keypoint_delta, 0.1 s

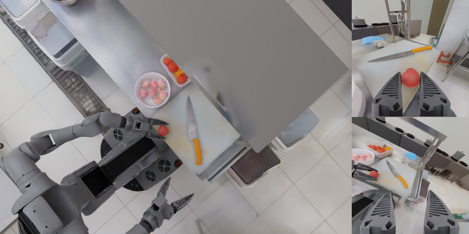R 41 1268 -246, 58 65 49, 80 -34 -49, 119. L -38 1457 13, 80 57 -16, -20 0 -98, 66. Camera 1508, 2 100 6, 100 -2 0

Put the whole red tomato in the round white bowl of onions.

L500499501501500505499500494
